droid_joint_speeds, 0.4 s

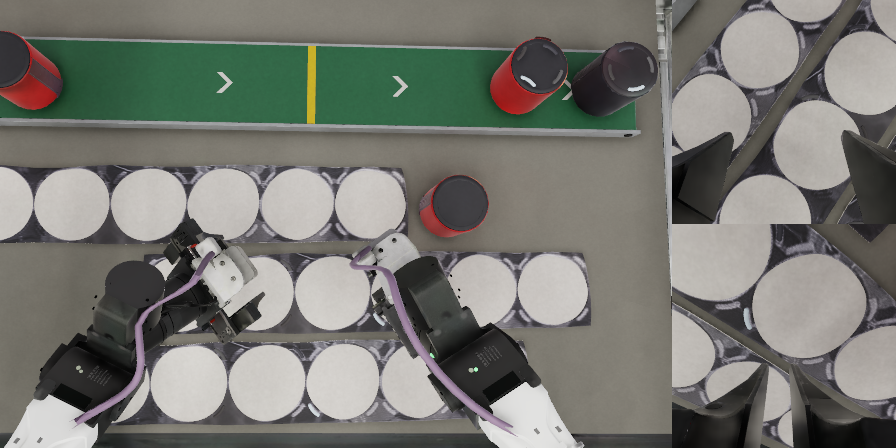R joints 32 88 57 -39 -1 -4, 258 -142 73, 27 21 -94, 58 -81 -1, 19. L joints -26 83 43 3 22 17, 320 92 102, 49 -66 -56, -80 -60 0, 91. Camera 303 -12 878, 10 -3 -99, 1 -100 3

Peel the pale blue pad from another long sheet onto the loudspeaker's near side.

[0.16, 0.18, 0.03, 0.08, 0.01, 0.01, 0.81, 0.23, -0.10, -0.09, -0.13, 0.20, 0.21, 0.00]
